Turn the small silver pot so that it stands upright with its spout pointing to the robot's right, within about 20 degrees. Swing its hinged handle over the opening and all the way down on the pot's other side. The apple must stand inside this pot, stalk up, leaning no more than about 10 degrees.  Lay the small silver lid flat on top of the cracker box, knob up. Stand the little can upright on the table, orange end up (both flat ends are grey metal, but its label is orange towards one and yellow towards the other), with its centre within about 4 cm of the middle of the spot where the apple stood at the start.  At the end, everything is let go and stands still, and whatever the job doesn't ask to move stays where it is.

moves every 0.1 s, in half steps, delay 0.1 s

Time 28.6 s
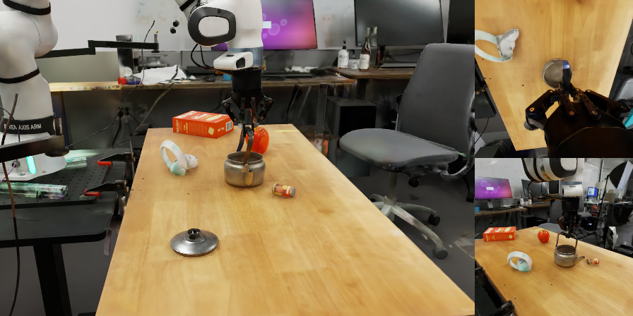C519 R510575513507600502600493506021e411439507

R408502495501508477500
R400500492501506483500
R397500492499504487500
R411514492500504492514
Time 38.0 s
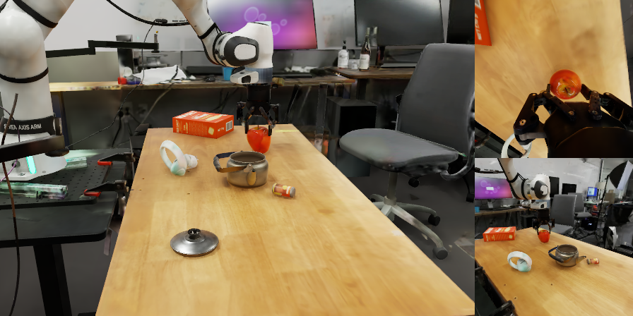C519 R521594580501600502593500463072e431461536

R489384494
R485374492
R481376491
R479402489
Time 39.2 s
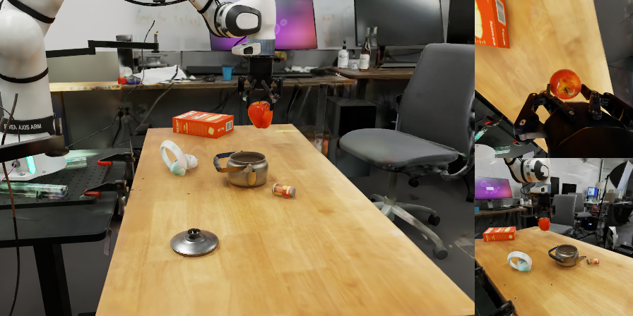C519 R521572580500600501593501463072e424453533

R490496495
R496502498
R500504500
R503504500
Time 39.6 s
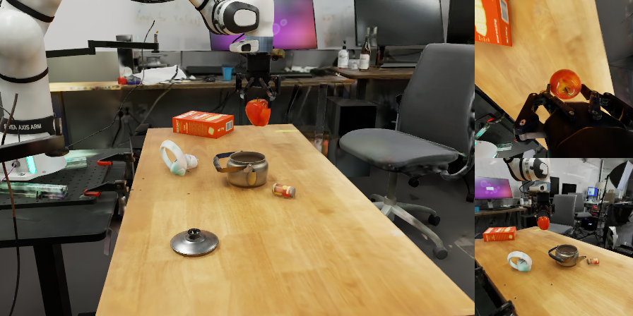C519 R519572579499600501593501464072e423452533

R504504502
R506502503
R506502503
R506502503
R506502503
R506502503
R506502503
R506502503
R506502503
R506502503
R506502503
R504502502
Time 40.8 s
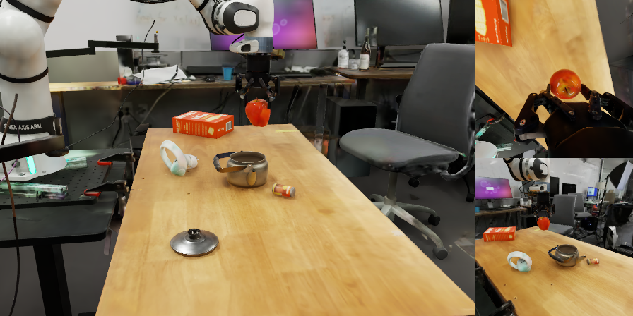C519 R519572579499600501593501464071e423452533

R504502502
R504504502
R502504490
R499502479
R493502449
R487500425
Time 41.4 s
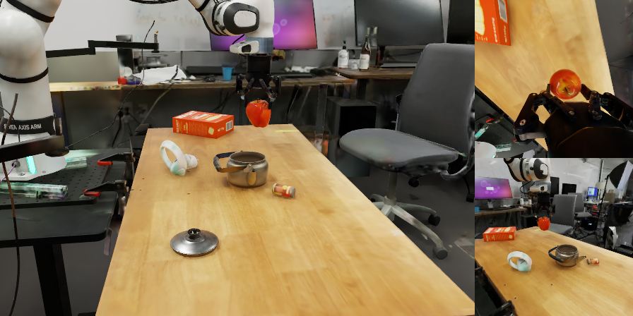C519 R520572577500600501593501464071e423452532

R482500421
R474494413
R467488408
R461486402
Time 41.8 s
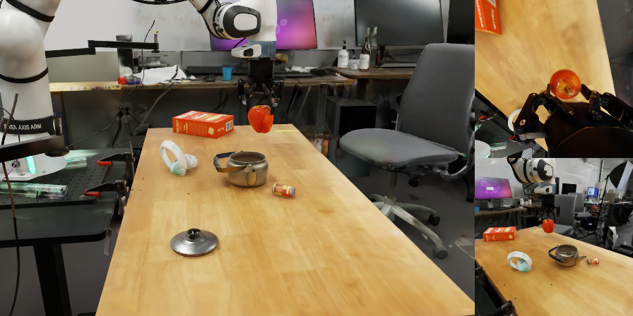C519 R521574566499600500593501463071e423450529

R463484419
R462486418
R459486415
R460488406
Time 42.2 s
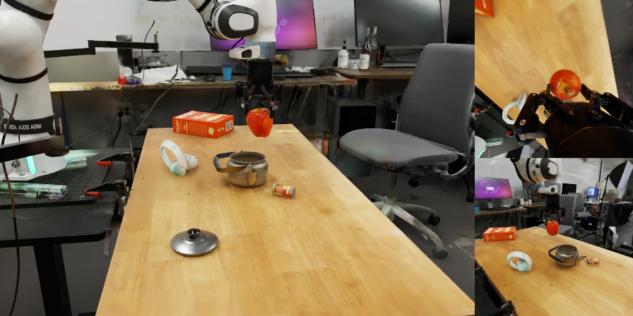C519 R519574553499600500593501463071e420447525

R462488421
R461488419
R462488418
R460490409
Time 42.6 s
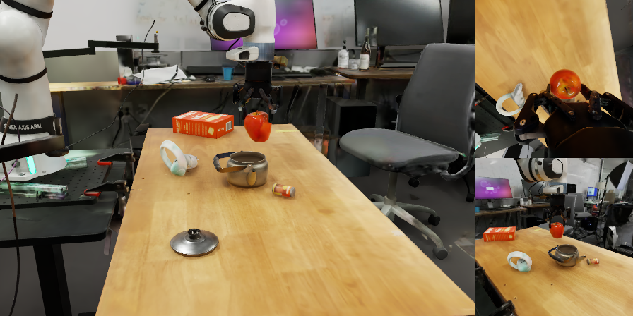C519 R517574541499600500593501463071e418445521

R463490425
R463490422
R462488421
R464488432
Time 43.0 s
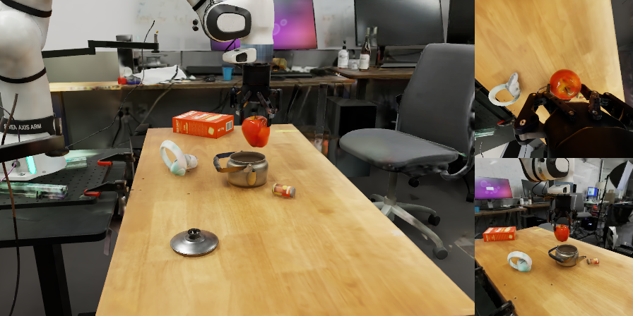C519 R515574529499600500593501463071e416443518

R466490439
R467490446
R468494451
R468498451
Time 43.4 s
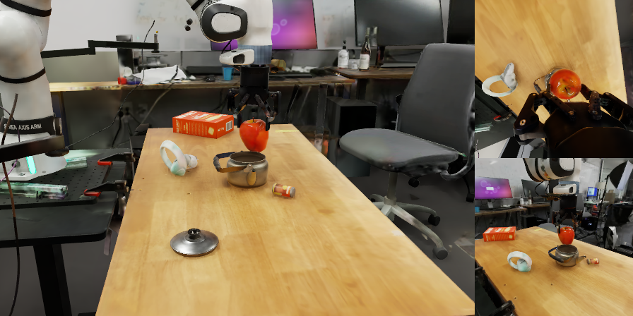C519 R513574519499600500593501463071e415442515

R470508462
R473518473
R476526486
R479532495
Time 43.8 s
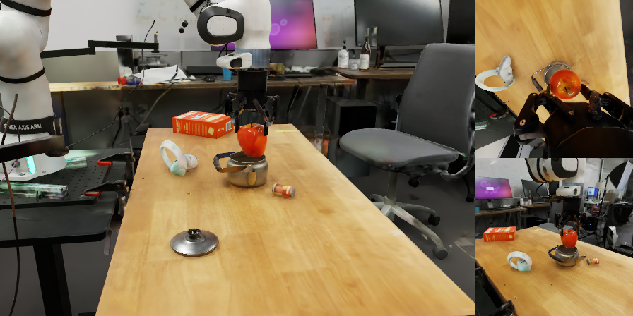C519 R512576514500600501593501463071e416442514

R483542497
R486550499
R487540498
R489538500
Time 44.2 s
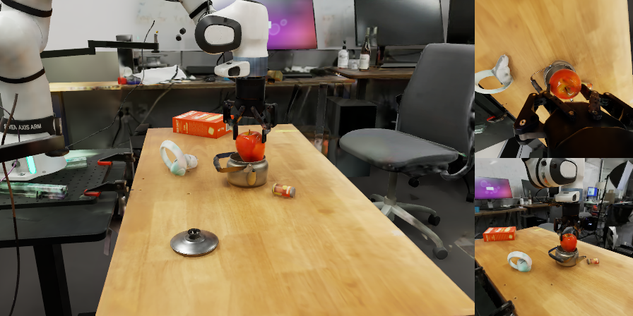C519 R511582514500600501593501463071e418443514

R490534501
R490530501
R489528502
R490522504
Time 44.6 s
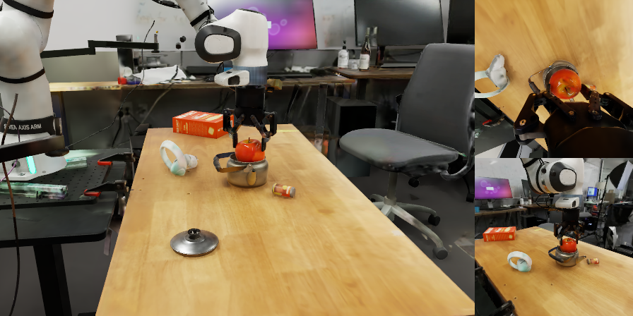C519 R511587514500600501593500463071e420445515

R490520504
R490518504
R491520505
R491520505
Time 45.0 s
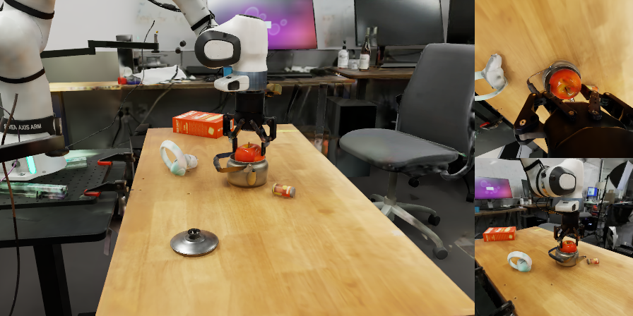C519 R511589513500600500593500463071e422447515

R491516505
R491510505
R493504507
R493502507
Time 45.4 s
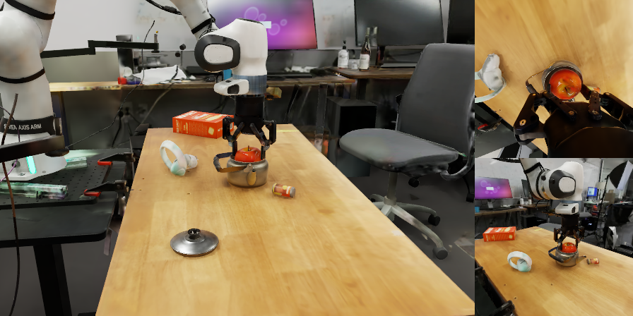C519 R511591513500600500593500463071e423447515

R491502505
R491502505
R490502504
R490502504
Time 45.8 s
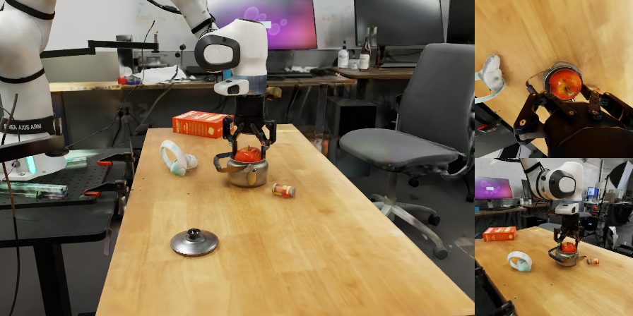C519 R511591514500600501593500463071e423447515

R490502504
R490502504
R490502504499498501514
R491500503499498501511
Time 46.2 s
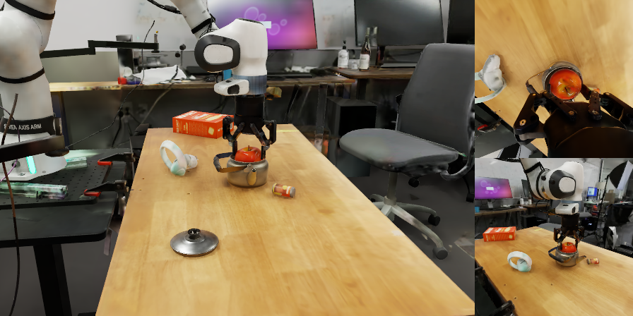C519 R510591514499600501593501464071e423447515

R496498498500500500511
R502494496499500499506
R500484494
R499472496
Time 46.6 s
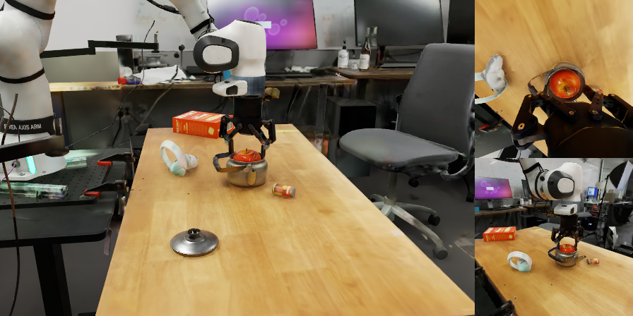C519 R509592515499600501593501464082e422447515

R490450477
R479430460
R467442432499500501496
R458458411
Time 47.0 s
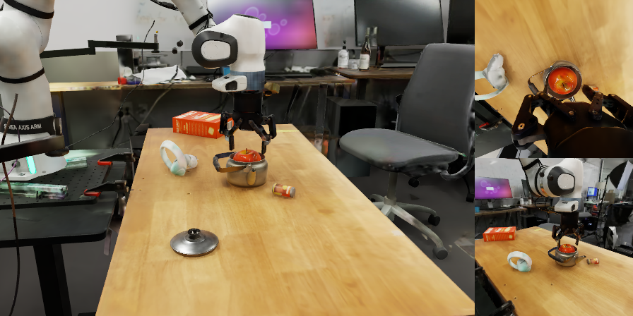C519 R509586512501600502593500464082e420445513

R454478401
R459490421
R463496425
R466496425
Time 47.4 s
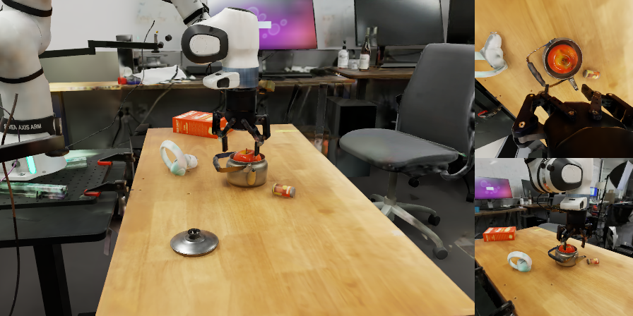C519 R504585499500600501593501464078e416442509

R468496415
R474494428
R475494425499500499493
R475494423500500497493
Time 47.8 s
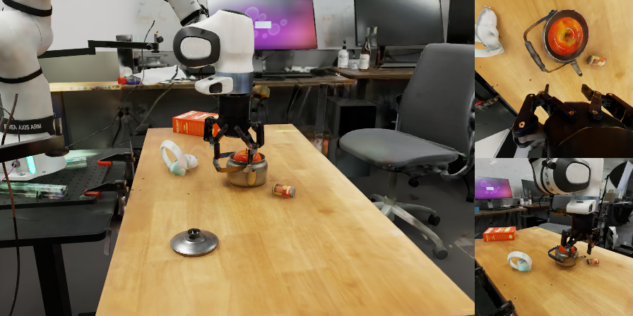C519 R500586487499600501593502464077e416442506

R471496415500500497494
R476494430
R476494427
R476494424
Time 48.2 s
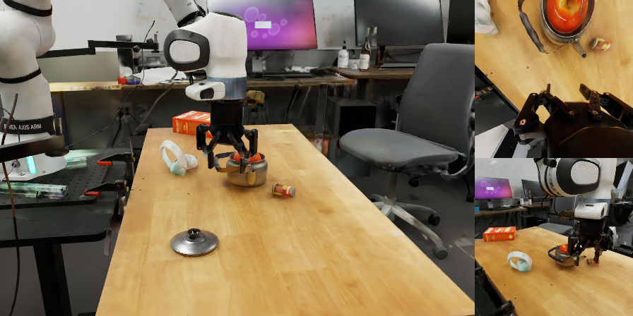C519 R496587476499600501593501464071e415441503

R474496415
R479494430
R477496426500502500491
R477500423500502500491
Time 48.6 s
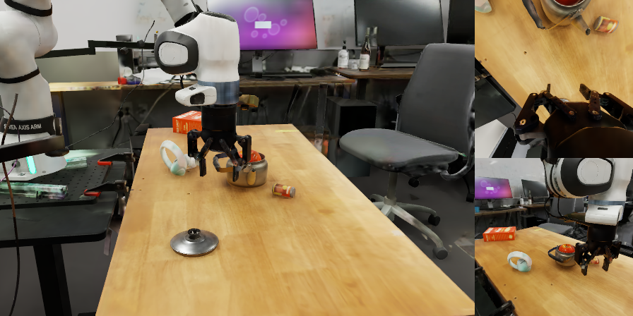C519 R492588465499600501593501464069e414441499

R475502414500500500493
R480504428
R480508423
R482512419
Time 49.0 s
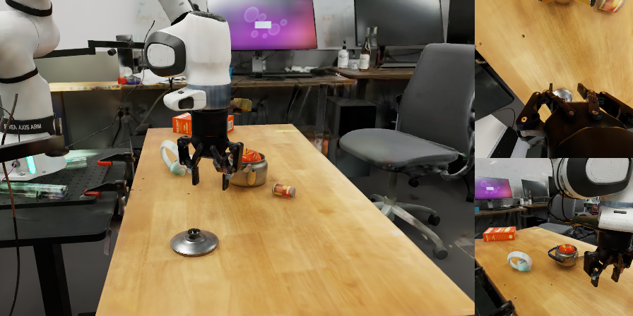C519 R487588454499600502593501464062e414442496

R482514413
R489512423
R494514429
R500514438
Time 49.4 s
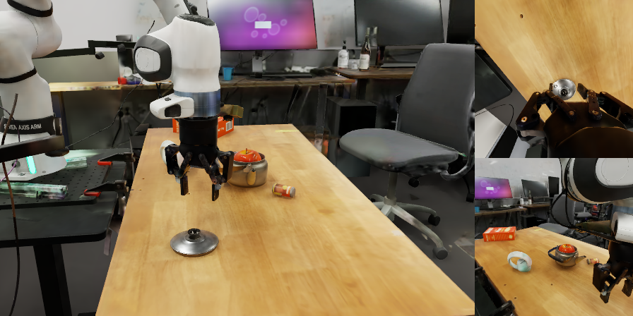C519 R483589444499600502593502464062e414443493

R502514443
R503512448
R506512454
R507510458
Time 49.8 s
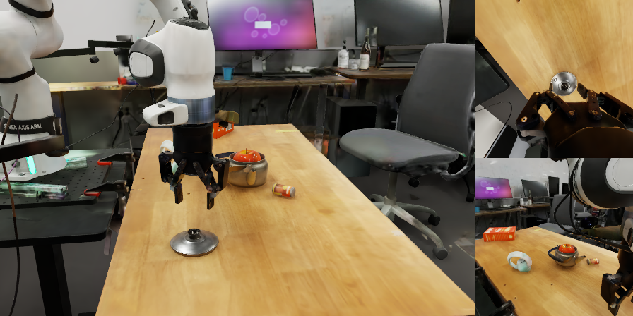C519 R481591438499600502593502464062e415444490

R508508465
R510508469
R508510471
R508514471
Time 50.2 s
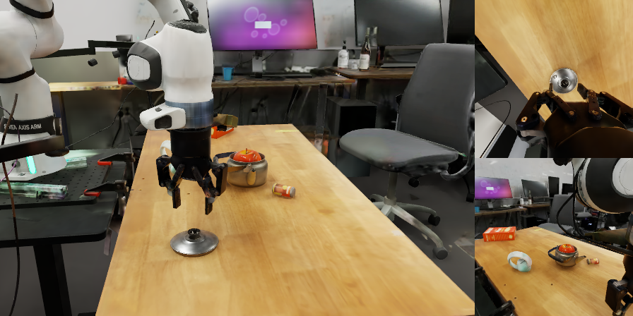C519 R481592436499600502593502464062e416445489

R508514471
R508512473
R509508478
R512504481
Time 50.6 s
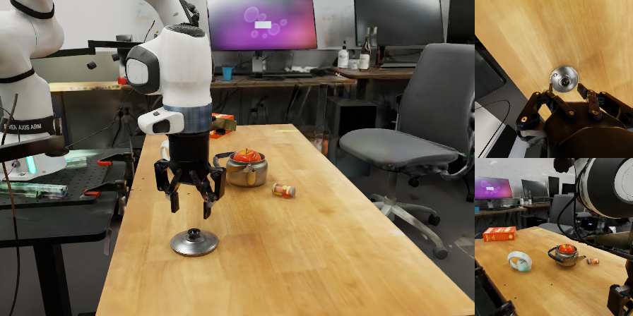C519 R480593434499600502593502464062e417446488

R512502483
R513500485
R510502485
R506502489
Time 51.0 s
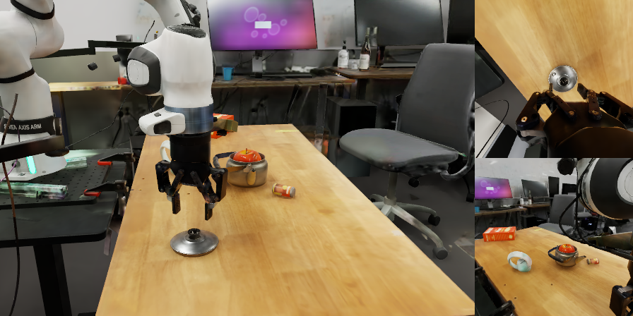C519 R481593433500600501593501464062e418446488

R502502493
hold
hold
R498498504
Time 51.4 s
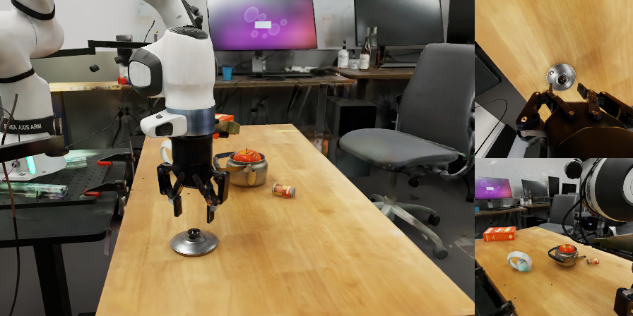C519 R482594432499600501593501464062e419447487

R498498504
R498498504
R498498504
R498498504
R498498504
R498498504
R498498504
R498498504
R500496503
R499496501
hold
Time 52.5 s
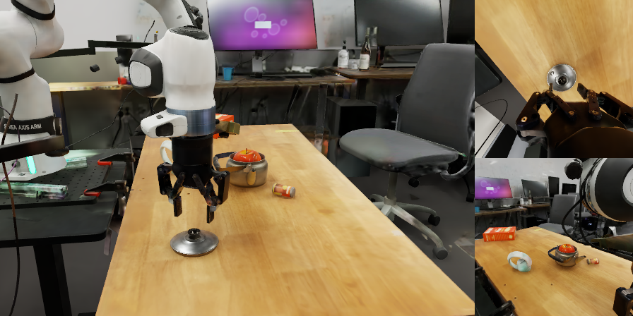C519 R482594432499600501593501464062e419447488

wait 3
R500502503
R499508501
R499522501
R499536501
R499550501
R501560499
R506556497
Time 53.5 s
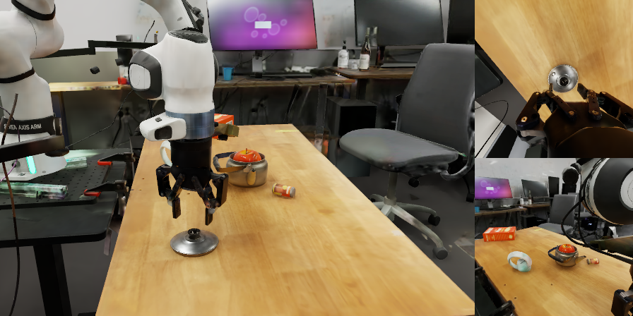C519 R480597433498600503593503464062e420448487

R510548493
R513536491496500496488
R515526489496500496488
R515520489496500496482
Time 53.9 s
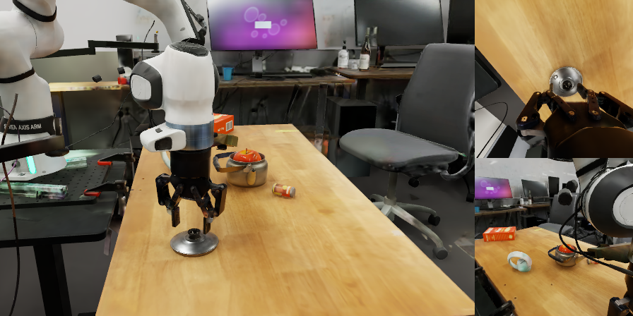C519 R480601433497600502593503464050e423450487

R513518491497500494492
R513518491497500494485
R510518490496500496493
R507518490497500497460
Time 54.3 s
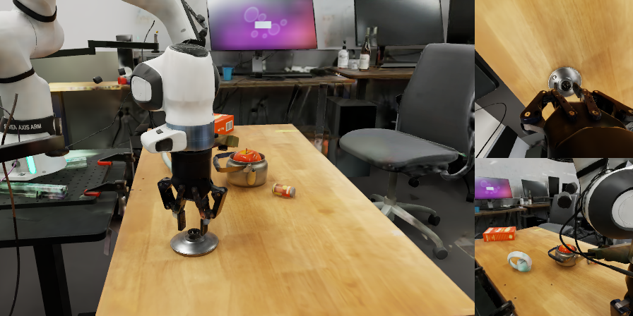C519 R481601433499600502593502464034e423451486

R505514493499500499466
R504508496500500500468
R501498499500500500476
R500498500500500500476
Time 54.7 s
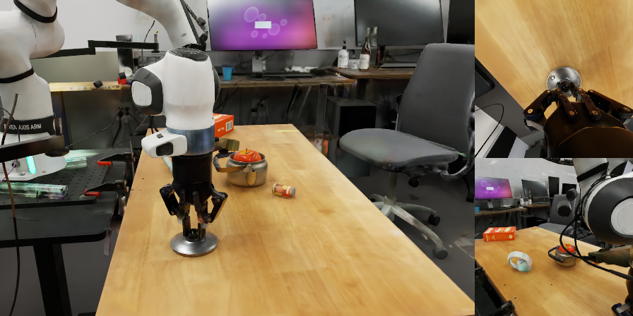C519 R482603432500600501593501464024e424451485

R499498501500500500476
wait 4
R499492501
R499484501
R499466501
R499448501
R496430501
R493418504
R486426508
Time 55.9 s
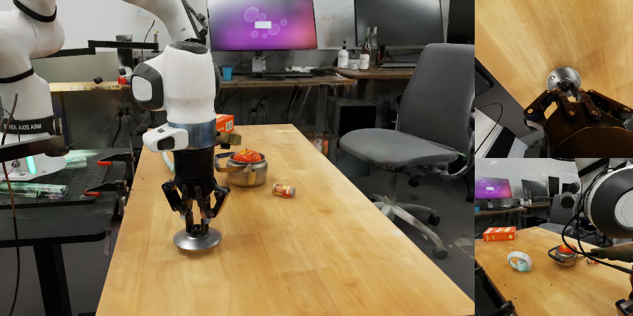C519 R484598431502600501593498464024e422450486

R483438511
R480458513501500507490
R475474515501500507490
R475484515501502507490
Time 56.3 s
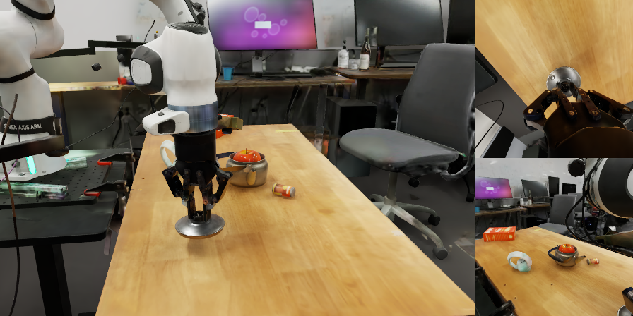C519 R485592430503600501593498465024e419447487

R475486515501502507490
R477486513500502506490
R477484513500502506490
R481484512
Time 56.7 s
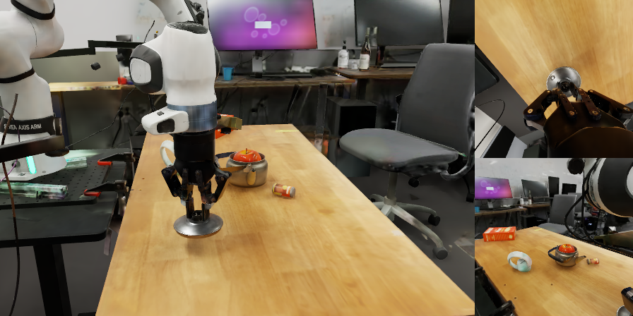C519 R483592431501600501593499464024e418446488

R487486509
R494490505
R496496501
hold
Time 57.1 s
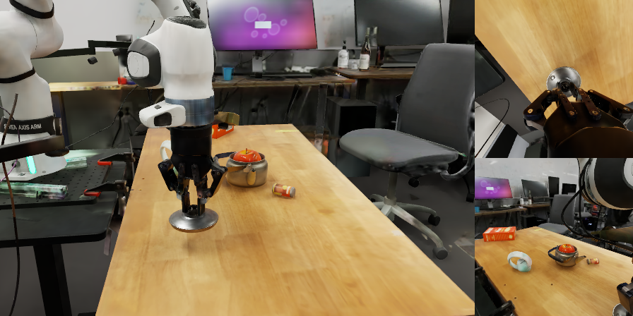C519 R482589433500600501593500464024e416445489

R500504497
R503504497
R503504497
R503504497
R503504497
R503504497
R503504497
R503504497
R503504497
R503504497
R504504496
R504502496
R506502497
